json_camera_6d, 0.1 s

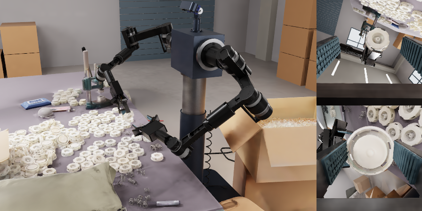R -168 51 1859, 42 78 -46, -17 56 81, 60. L -91 84 1782, -45 -23 86, -81 51 -28, 82. Camera 873, 0 -94 -34
{"right": {"position": [-0.168, 0.051, 1.859], "rotation": [-0.891, 0.259, -0.373, -0.174, 0.564, 0.807], "gripper": 0.060}, "left": {"position": [-0.091, 0.084, 1.782], "rotation": [0.375, 0.827, 0.418, -0.811, 0.511, -0.285], "gripper": 0.082}}

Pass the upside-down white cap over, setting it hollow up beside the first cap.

{"right": {"position": [-0.159, 0.045, 1.851], "rotation": [-0.906, 0.281, -0.318, -0.098, 0.590, 0.801], "gripper": 0.048}, "left": {"position": [-0.096, 0.076, 1.785], "rotation": [0.339, 0.803, 0.490, -0.822, 0.506, -0.261], "gripper": 0.084}}
